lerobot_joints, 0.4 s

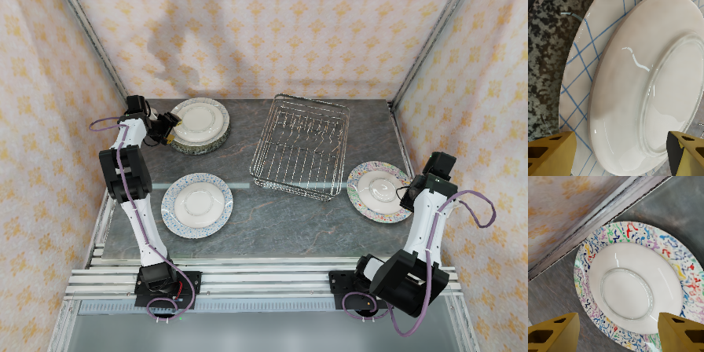R joints -32 66 57 -53 7 90, 227 -462 165, 33 -34 -88, -76 46 -47, 48. L joints 17 131 106 -35 32 -41, 553 345 73, 53 -41 -74, 52 -54 66, 57. Camera -153 21 971, 49 -2 -87, -1 -100 2
{"right_j1.pos": -32.1, "right_j2.pos": 65.9, "right_j3.pos": 57.2, "right_j4.pos": -53.3, "right_j5.pos": 6.6, "right_j6.pos": 90.1, "right_grip.pos": 52, "left_j1.pos": 16.6, "left_j2.pos": 131.2, "left_j3.pos": 105.9, "left_j4.pos": -34.6, "left_j5.pos": 31.8, "left_j6.pos": -41.1, "left_grip.pos": 62}

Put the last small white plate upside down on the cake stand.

{"right_j1.pos": -32.1, "right_j2.pos": 65.9, "right_j3.pos": 57.2, "right_j4.pos": -53.3, "right_j5.pos": 6.6, "right_j6.pos": 90.1, "right_grip.pos": 53, "left_j1.pos": 20.6, "left_j2.pos": 124.0, "left_j3.pos": 110.6, "left_j4.pos": -47.9, "left_j5.pos": 34.7, "left_j6.pos": -37.7, "left_grip.pos": 62}
